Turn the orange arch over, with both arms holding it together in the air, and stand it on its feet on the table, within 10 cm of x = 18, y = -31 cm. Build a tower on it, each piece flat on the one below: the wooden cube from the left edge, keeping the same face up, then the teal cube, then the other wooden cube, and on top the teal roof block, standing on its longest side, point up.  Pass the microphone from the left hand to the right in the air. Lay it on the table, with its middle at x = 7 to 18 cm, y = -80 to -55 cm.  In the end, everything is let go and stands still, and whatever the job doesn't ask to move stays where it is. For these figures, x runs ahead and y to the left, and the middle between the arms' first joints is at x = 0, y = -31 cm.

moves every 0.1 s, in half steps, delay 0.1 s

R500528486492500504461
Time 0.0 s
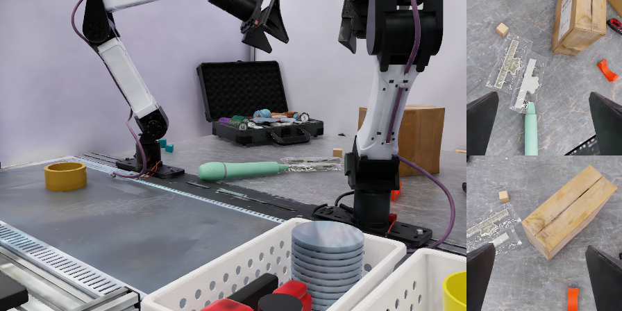C513 R581506542539538583590503456086 L530504573586546522537472411087

R502554472483500508461
R502580458476500510472
R501564462481502511500
R501564460481502511500
R499566458479500513500
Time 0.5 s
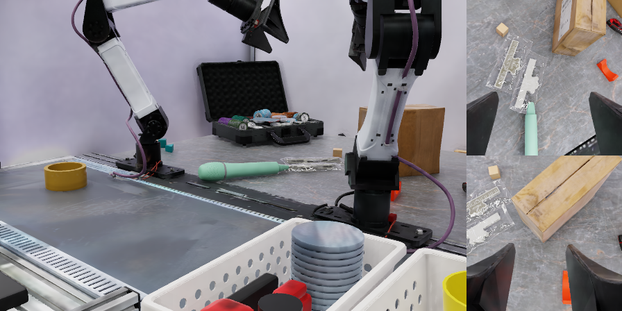C513 R581517537538549578590501456048 L530504573586546522537472411087

R501582452476502515500
R501566460479502513500
R499566463479500513500
R498568460478500514500
R500582454476502515500
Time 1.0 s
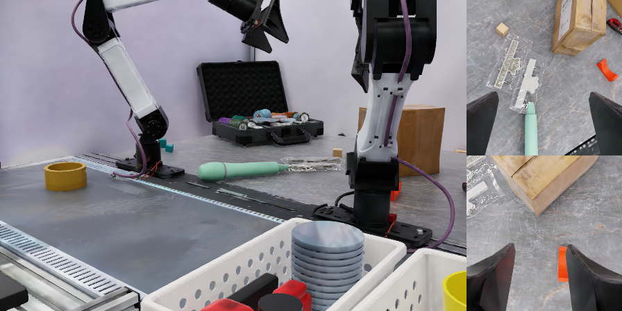C513 R581530530535562570589501455048 L530504573586546522537472411087

R498564460479500513500
R497564462479500513500
R498566460479500513500
R500580454477500513500
R498564460481498511500
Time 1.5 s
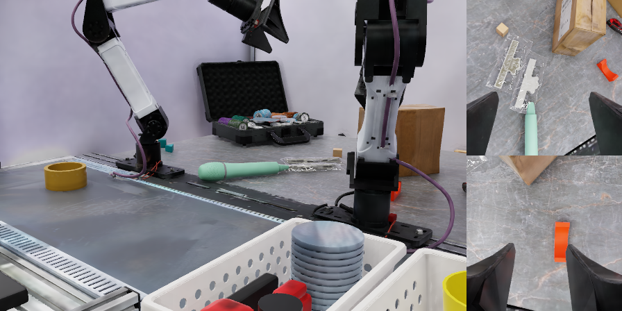C513 R582544522531574560588502453048 L530504573586546522537472411087

R498562460479496510500
R498564460479496510500
R500574454476496510500
R498564460479496510500
R498554467482496509500
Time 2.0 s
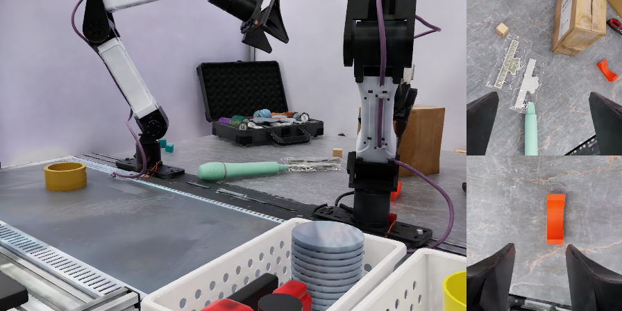C513 R582557514526584548587501451048 L530504573586546522537472411087

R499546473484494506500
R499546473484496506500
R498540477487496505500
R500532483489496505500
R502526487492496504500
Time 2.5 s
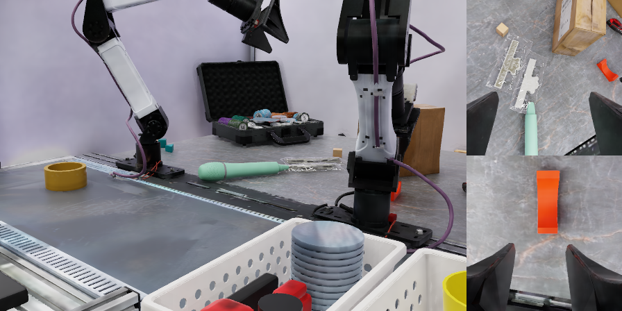C513 R582564509523588541587500451048 L530504573586546522537472411087

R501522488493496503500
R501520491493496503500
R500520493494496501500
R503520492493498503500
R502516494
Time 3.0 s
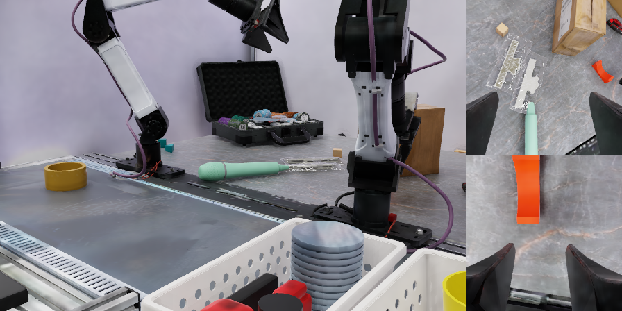C513 R582567507521591537588499452048 L530504573586546522537472411087

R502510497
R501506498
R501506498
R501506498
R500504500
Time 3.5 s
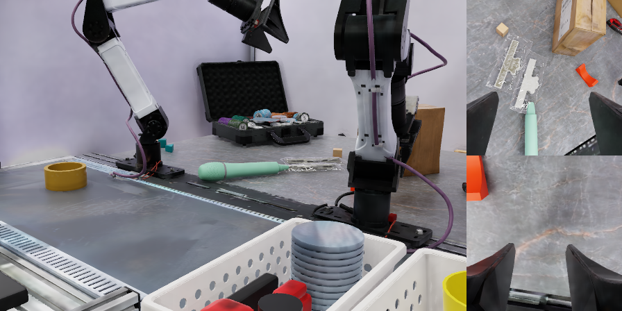C513 R582568506520591536588499452048 L530504573586546522537472411087

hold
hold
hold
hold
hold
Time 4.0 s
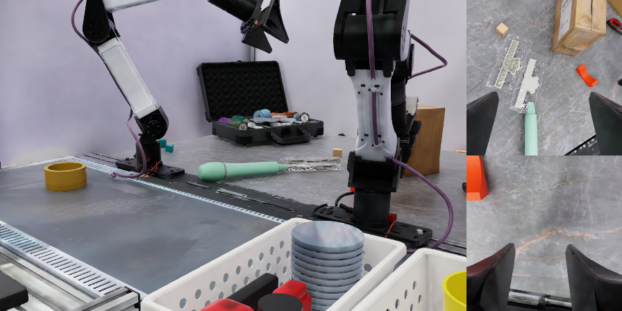C513 R582569507520591536588499453048 L530504573586546522537472411087

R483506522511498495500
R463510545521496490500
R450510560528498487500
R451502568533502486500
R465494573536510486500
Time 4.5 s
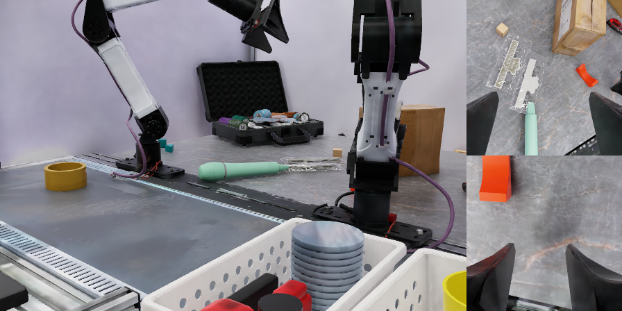C513 R574572512519588544592500461048 L530504573586546522537472411087

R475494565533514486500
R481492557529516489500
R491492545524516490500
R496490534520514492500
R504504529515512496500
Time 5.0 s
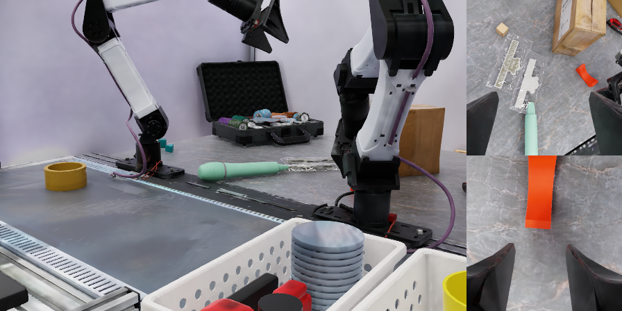C513 R569573520525580555592499460048 L530504573586546522537472411087

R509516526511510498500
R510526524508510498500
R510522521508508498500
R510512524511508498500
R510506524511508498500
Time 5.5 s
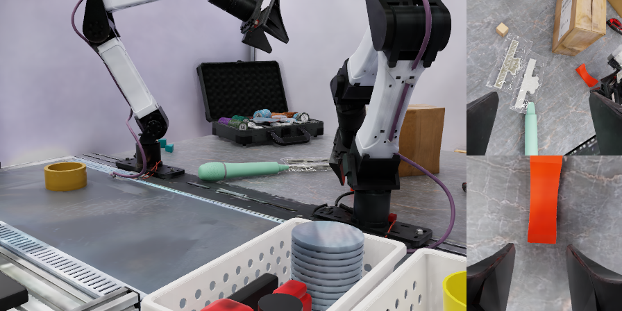C513 R569579522526579555591499459048 L530504573586546522537472411087

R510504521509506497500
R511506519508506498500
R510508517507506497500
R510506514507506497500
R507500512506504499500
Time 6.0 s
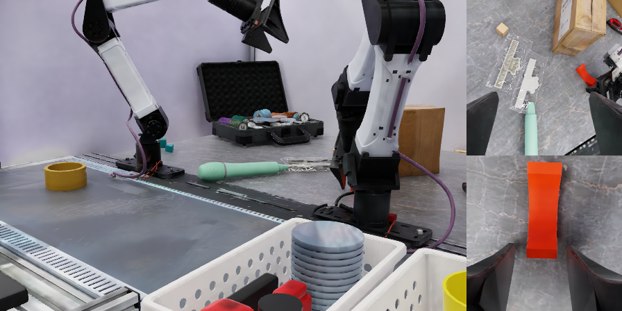C513 R570581524527578556590500457048 L530504573586546522537472411087

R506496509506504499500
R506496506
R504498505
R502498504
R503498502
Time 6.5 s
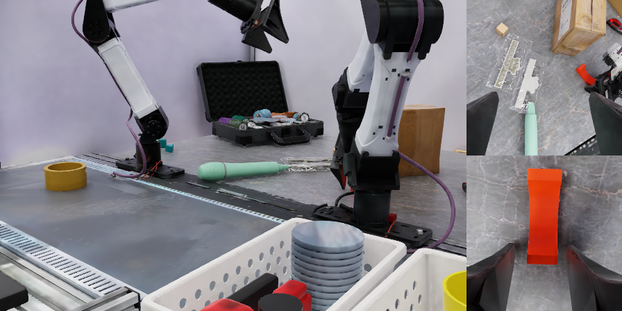C513 R570581525527577557590501457048 L530504573586546522537472411087

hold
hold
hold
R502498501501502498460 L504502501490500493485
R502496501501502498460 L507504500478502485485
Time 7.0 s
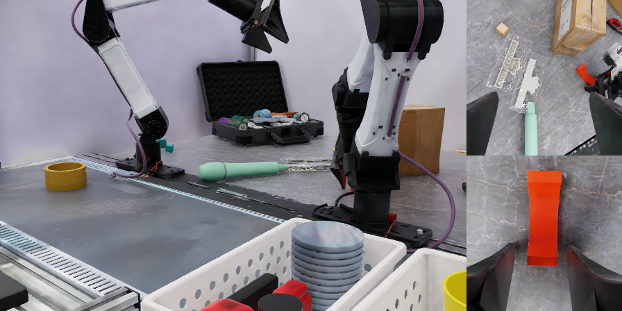C513 R570581525528577558590500457036 L530504573586546522537472411083

R500496500500500500465 L512506496469504479489
R500496500500500500476 L514496497463502473500
R497496501500500500476 L518480491460504466500
R497496501500500500476 L521474487460506463500
R498466499 L521474487461506464500
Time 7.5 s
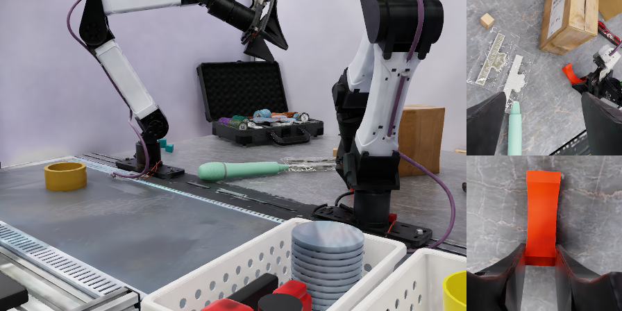C513 R571581525529577558590500456025 L531509574589543514535452420072

R498436499 L519474489465506466500
R499420502 L518470488471506468500
R481406507508500510490 L517470490474506470500
R465416498507500519490 L514470490474506470500
R451422486504498527490 L512472493474506470500
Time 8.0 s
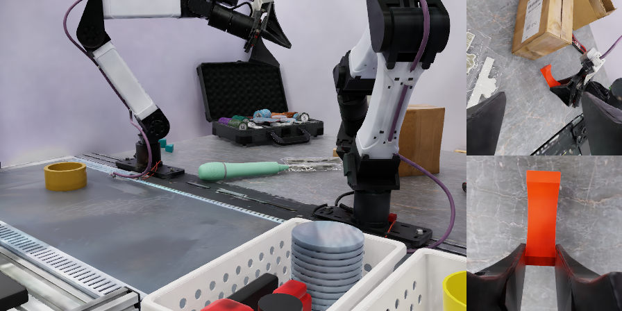C513 R571568526528574561589503455025 L533510573594534506528434430072

R441418494508496534490 L512474493474504470500
R437414501510494538490 L512472493472504469500
R442424504509494537490 L512470493476504472500
R440422510511494541490 L511470495474504470500
R441416516512494542490 L509468497474504468500
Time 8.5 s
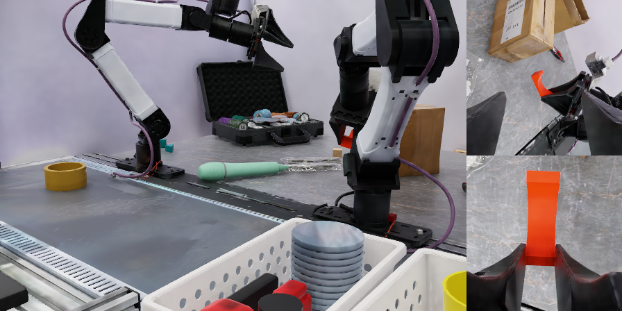C513 R563554528516573566587522455025 L535511573597525501521421443072

R446422516512494539490 L508470496477504470500
R448414523516494540490 L508470496475504469500
R450414527517494543490 L508466496474504468500
R459424525515494539490 L507466497479504471500
R459418532518494541490 L508468498476504472500
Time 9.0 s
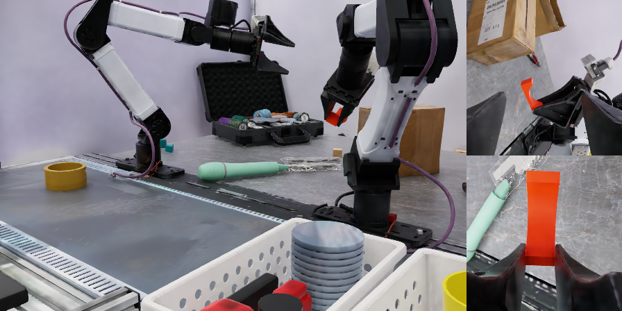C513 R556542532501568573580543459025 L537513573599514497512410457072

R459414540519492544490 L509468497474504470500
R463422537518494538490 L508478498477504473500
R463412547522492539490 L509484501475504473500
R463406555527492542490 L509478501473502472500
R468414551523492537490 L506474502479502474500
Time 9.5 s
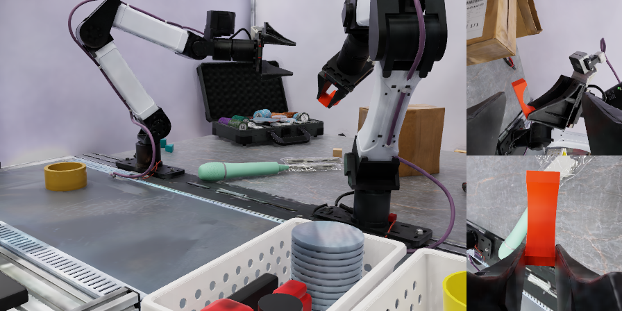C513 R552533538488563577569561461025 L539513572600503495502404472072

R470406559526492540490 L504474501477502473500
R469400564530492542490 L504472501474502470500
R475408555529492536490 L504474501479502474500
R479404563530492537490 L504478501476502474500
R480400569532492541490 L504472498474502470500
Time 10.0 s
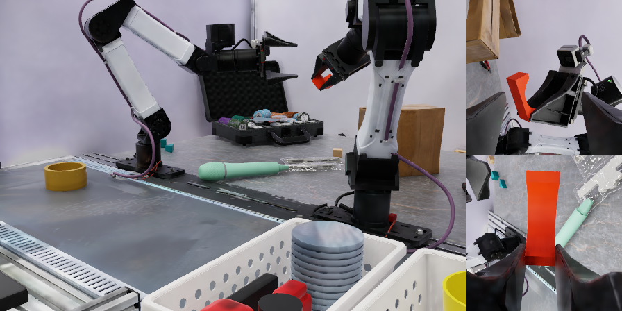C513 R550524547478552582554577466025 L541513573600493495493401488072

R482406563530492535490 L501474498479502471500
R486412563531490533490 L502478501476500472500
R490414561530490530490 L502472501472500469500
R494418559530490527490 L503470499469500464500
R496422553526490525490 L503474502464500464500
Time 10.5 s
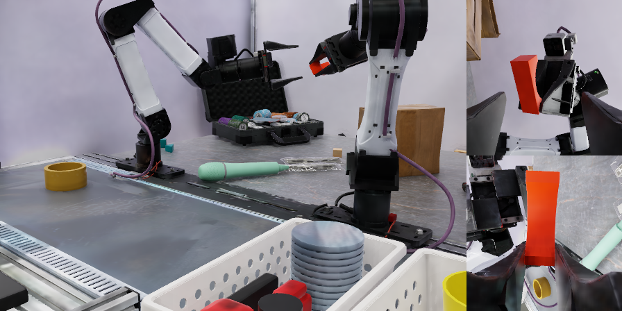C513 R550517559470539587538589473025 L543515573598483497483402505072

R493428536524490518490 L496468502474498468500
R490432525523490513490 L491458503485496473500
R490440515519490508490 L493448503494496477500
R489448509517492504490 L503454502498496482500
R491454506515492503490 L522460500499498487500
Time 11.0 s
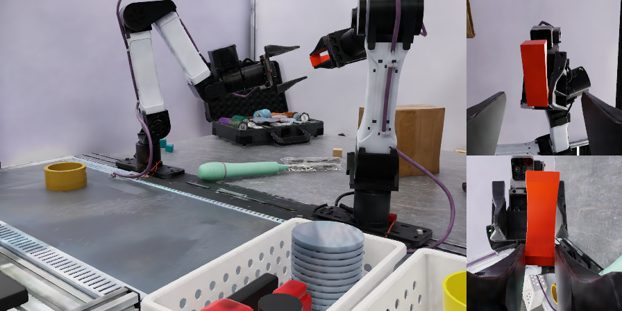C513 R550513563467533589531592478025 L544514573597474499474405516072

R492458504513492502490 L535460502501498488500
R492458504513492502490 L538456504502498489500
R491460503513492502490 L533456505502496489500
R493464503512494501490 L525462505502496489500
R496476502507496500490 L525468505503496492500
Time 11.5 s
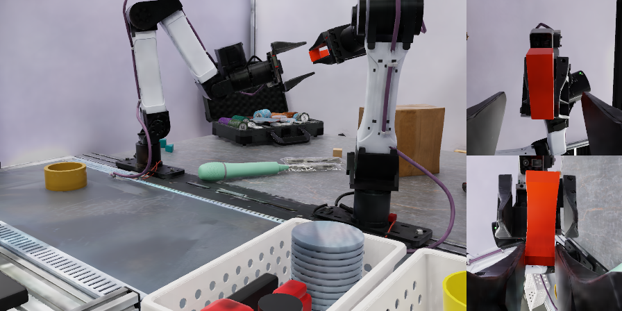C513 R550509564465528589531594482025 L549512573596472499472405517072

R497490501 L525472505502496494500
L525468505503496492500
R500504500 L525468502503498492500
R502506501 L524472504502498494500
R502506501 L517474504503498495500
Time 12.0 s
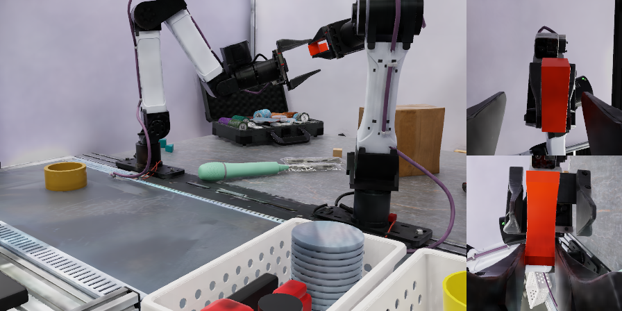C513 R549507564464526589531594485025 L553511573596472499472406517072

R500506500 L512476503503496495500
L508476503503496495500
L508474503503496492500
L506474502503498492500
L506472502503498492500
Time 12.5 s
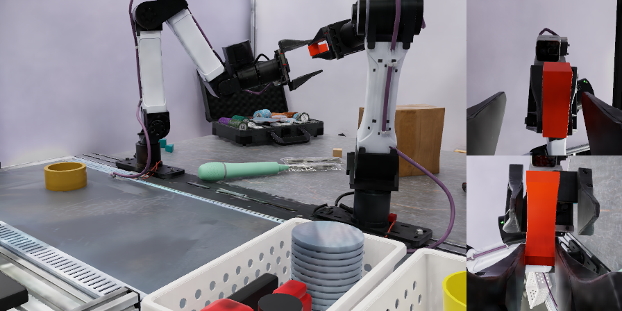C513 R549508564464527589531594484025 L553511573596472500473405518072

L506476502504498493500
L503484502503498495500
L502494501
hold
hold
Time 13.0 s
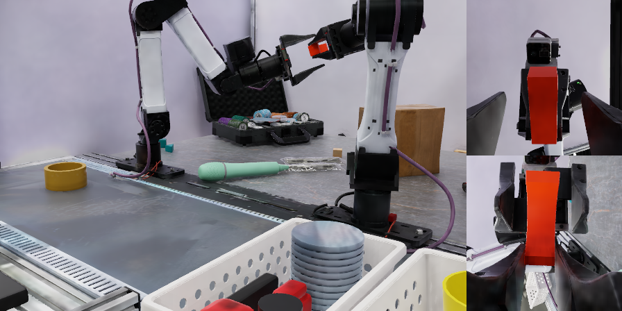C513 R549508564464527589531594484025 L554508573595469501470406516072

hold
L504500498499502502500
L507498497
L507498497
L506502499
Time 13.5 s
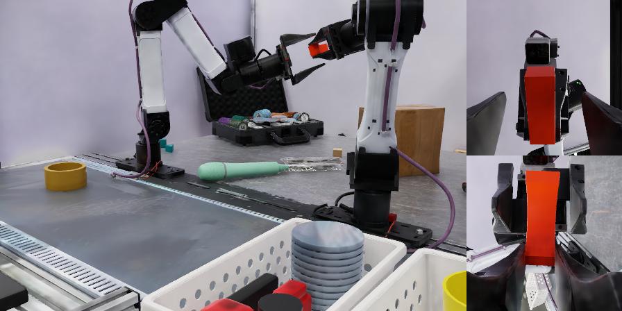C513 R549508564464527590531594484025 L554507573595469500469406516072

L504508501
L504510501
L503508499
L503506499
hold
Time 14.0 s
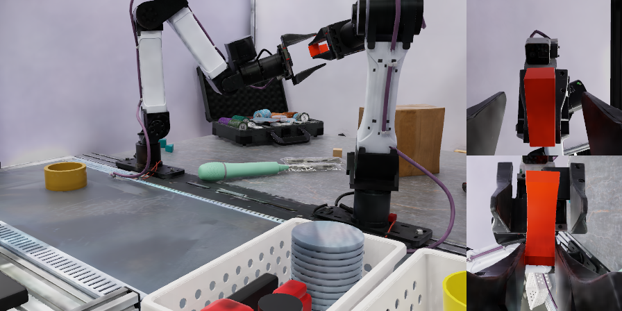C513 R549508564464527589531594484025 L555507573595469500470406516072

hold
hold
hold
R500500500 L500498500497502501460
L500498500497502501460
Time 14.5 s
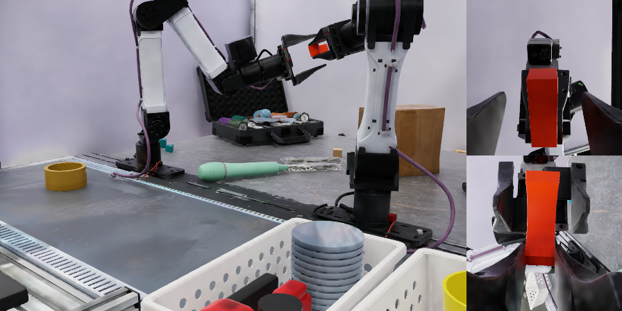C513 R549508564464527589531594484025 L555508573595470500471406516061

R500498500 L498498499497502501460
L498496499498500499467
L498496499498500499472
L497494501498500499476
R500496500 L498494499498500499476
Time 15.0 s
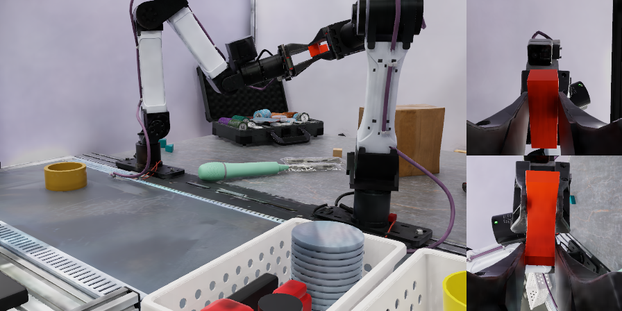C513 R549508564464527589530594483025 L555508573596471500471406517025

R500496500 L498494499500500500476
R500498500509498516490 L498496499508500513490
R500500500517498528490 L498498499515500527490
R498498499524498540490 L498496499522500539490
R494492501527498545490 L496490499526502544490
R495488504529498546490 L496488499527502545490
R495492504530496549490 L496492499528502548490
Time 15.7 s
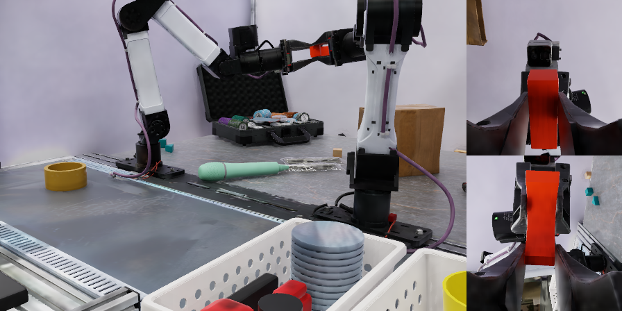C513 R550508564463509592509599494025 L556508573600492498493401507025

R496496502528496548490 L494496498527502550490
R495498504527494550490 L493500500527502550490
R494498501527496550490 L489500498527502550490
R493500500528496548490 L487498498527502550490
R492500497521496533490 L487500498520502535490
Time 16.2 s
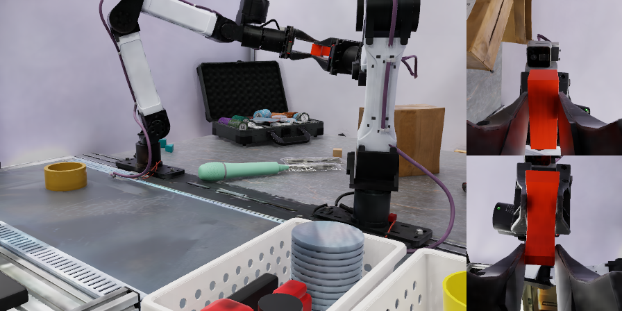C513 R550507565464482592477597510025 L556507574597524499524403492025

R495500497513498521490 L491500496513502521490
R498506496504500508490 L493504496504502508490
R498506496 L495502497
R498506499
R498504499
